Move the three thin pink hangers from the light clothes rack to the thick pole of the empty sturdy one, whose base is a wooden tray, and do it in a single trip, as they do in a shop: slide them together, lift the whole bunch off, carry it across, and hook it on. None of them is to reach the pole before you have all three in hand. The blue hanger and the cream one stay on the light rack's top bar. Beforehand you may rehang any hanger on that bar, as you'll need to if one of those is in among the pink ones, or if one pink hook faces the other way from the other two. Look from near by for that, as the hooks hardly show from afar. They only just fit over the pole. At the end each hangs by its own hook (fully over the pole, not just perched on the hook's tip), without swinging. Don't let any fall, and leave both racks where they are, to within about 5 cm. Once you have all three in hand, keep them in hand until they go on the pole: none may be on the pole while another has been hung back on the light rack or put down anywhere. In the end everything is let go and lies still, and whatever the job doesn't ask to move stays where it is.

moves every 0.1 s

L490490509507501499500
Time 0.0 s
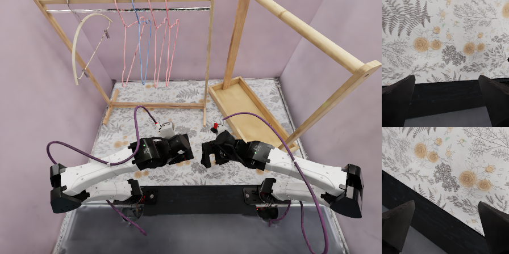C559 R521680321450577540585534540093 L486672322521579557594467511093

L480481518514502499500
L471471527521502499491
L468464533527503499491
L468463535529503501488
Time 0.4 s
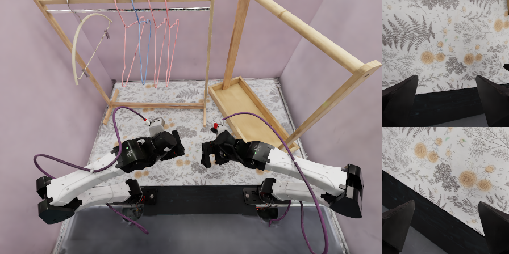C559 R521680321450577540585534540093 L478665327524569568592462505084

L469464535529503504494
L470463536529503505490
L471461535530502505493
L471461535530502506488
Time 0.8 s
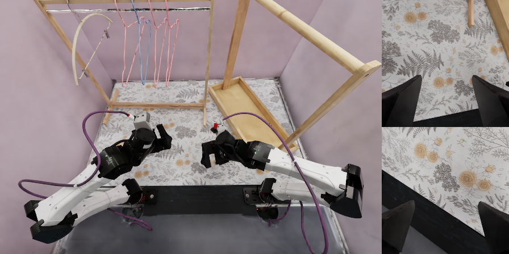C559 R521680321450577540585534540093 L466656336523549584593463496072

L473459533530503506492
L475458532530503506486
L477456531530504506491
L479453530531504506486
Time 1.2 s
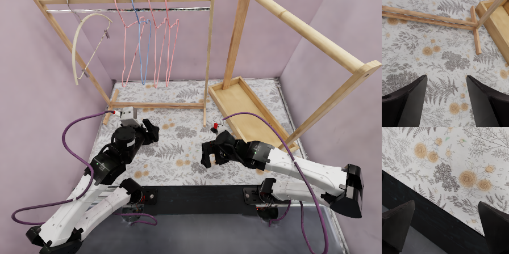C559 R521680321450577540585534540093 L456650344518532593595469493058

L479451529531504507492
L480448528532504508488
L481446526533504508493
L481443524534504509494
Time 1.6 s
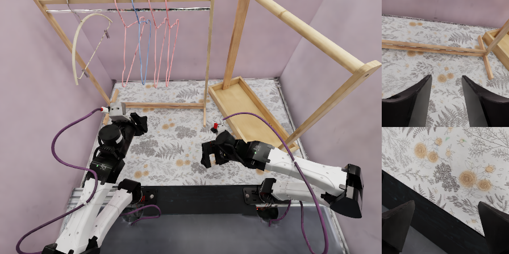C559 R521680321450577540585534540093 L444641354511509599597478491044

L481441521534503510500
L481438519534502511500
L482438518534501512500
L481441517533499513500
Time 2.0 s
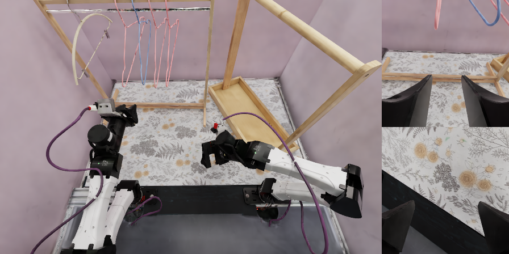C559 R521680321450577540585534540093 L435630360507485599599487491043

L480442515532498513500
L488451508526499511500
L497460501520501508500
L504470496514502506500
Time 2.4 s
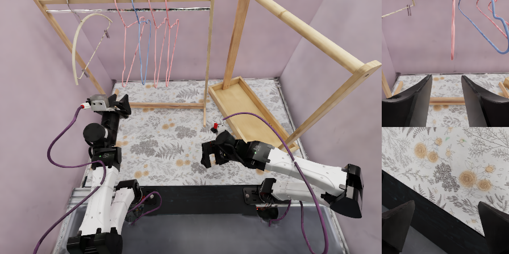C559 R521680321450577540585534540093 L430621365505469595600495493043

L505478495511502505500
L503484496508501504500
L503487496506501504500
L502490497505501503500
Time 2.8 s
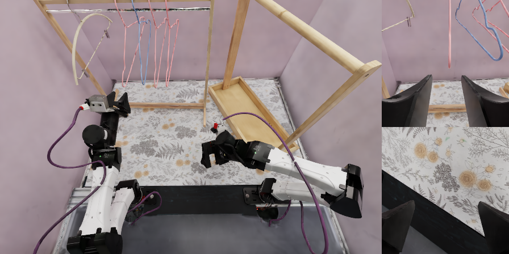C559 R521680321450577540585534540093 L430618364507464593600498492043

L502493498503501502500
L501496499
hold
hold
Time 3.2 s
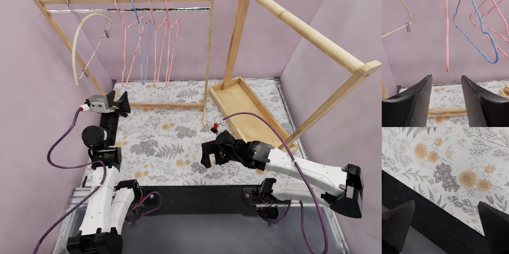C559 R521680321450577540585534540093 L431616363509461592600500491043

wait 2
L502502514
L504502526499501498500
L504502527
L503498527
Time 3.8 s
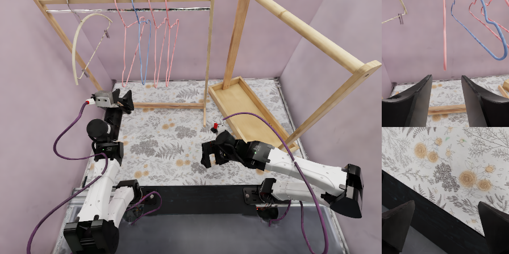C559 R521680321450577540585534540093 L433622371511467594599499488043

L501485519504499499500
L501475514507499499500
L500472512508499500500
L500477511507498500500
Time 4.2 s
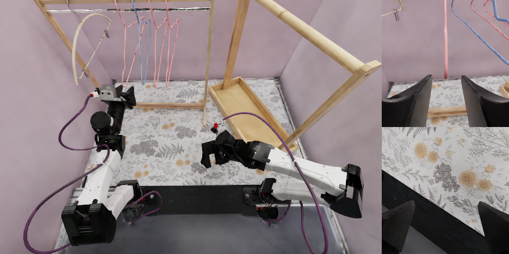C559 R521680321450577540585534540093 L433623377511467594599498488043

L500481507506498500500
L500482506505499500500
L499481506505499499500
L500481507505499499500
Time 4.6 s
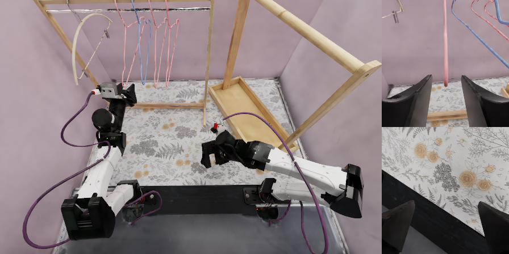C559 R521680321450577540585534540093 L433622380511467594599499488043

L500483508504499499500
L500484507504499499500
L500483504504499499500
L500483501504498499500
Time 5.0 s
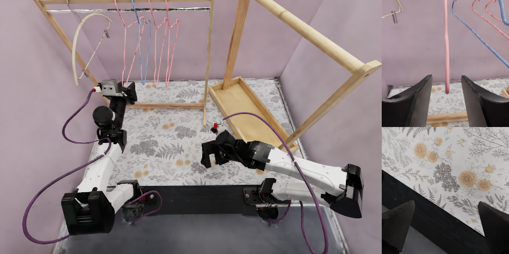C559 R521680321450577540585534540093 L433622382511467594599499488043

L500483499504499499500
L500483499505499500500
L499483499504499500500
L499484499504499500500
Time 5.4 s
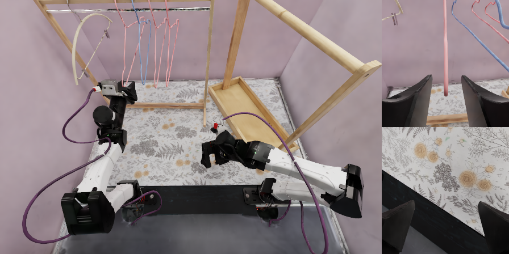C559 R521680321450577540585534540093 L434621382511465593599499488043

L499486499503499499500
L499493500
hold
hold
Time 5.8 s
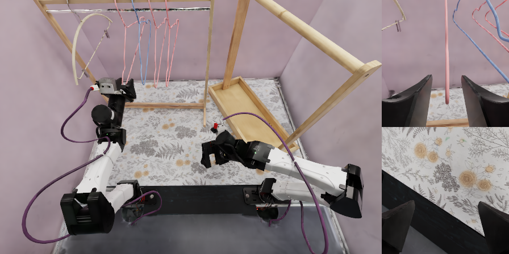C559 R521680321450577540585534540093 L433618382510463592599499489043

hold
L501501501500500500460
L501501501500500500460
L501501500500500500471
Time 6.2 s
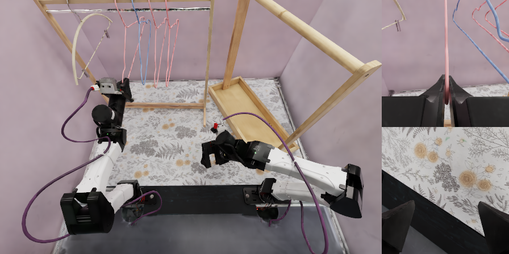C559 R521680321450577540585534540093 L433618382510463592599499489003

L500500500
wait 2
L500495499501500500498
L500489498503500500498
L499486498503500500498
L500485498504500500498
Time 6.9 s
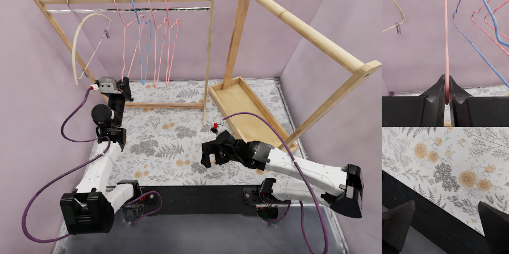C559 R521680321450577540585534540093 L433616382510462592599499489003

L500489498
L500494499
L500495499
L500495499
L500495499
L500495499
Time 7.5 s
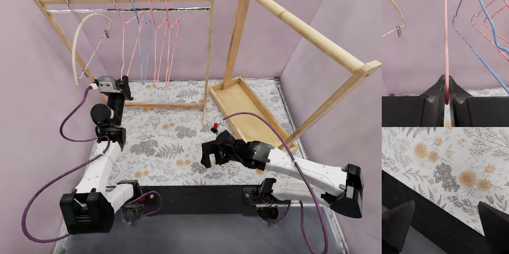C559 R521680321450577540585534540093 L433615382510461592599499489003

L500496499
L500497499
hold
hold
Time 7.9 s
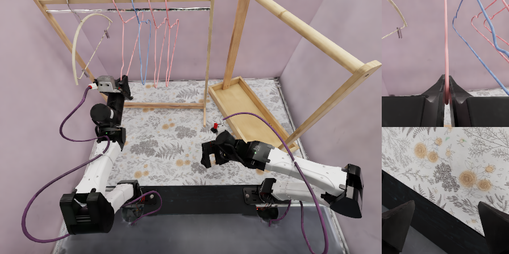C559 R521680321450577540585534540093 L433614382510460591599499489003

hold
hold
L500493495502500500498
L500488490504500500498
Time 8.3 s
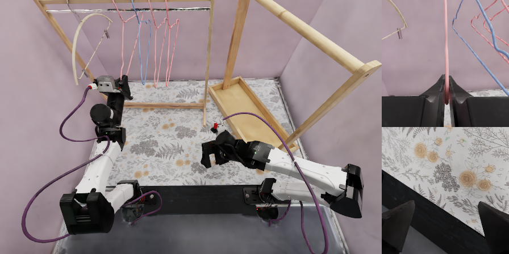C559 R521680321450577540585534540093 L433614382510460591599499489003

L500482485505500500498
L500477480507500501498
L500482482506500500498
L500490486504500500498
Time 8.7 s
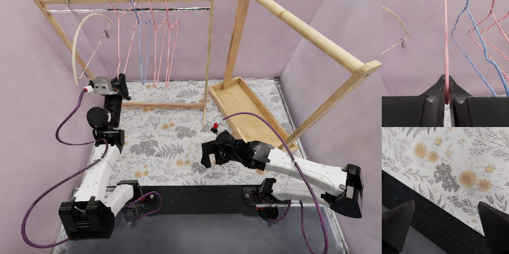C559 R521680321450577540585534540093 L434608378510454588599500489003

L499501494500500500498
L499510499
L499513500497500500498
L499513500497500500498
L499513500497500500498
L499513500497500500498
L499513500497500500498
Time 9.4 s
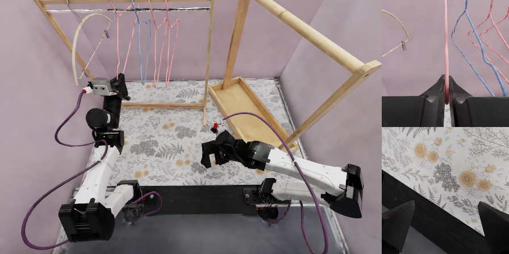C559 R521680321450577540585534540093 L434607376510453588599500489003

L499512500497500500498
L499509501
L500506501
L501504501
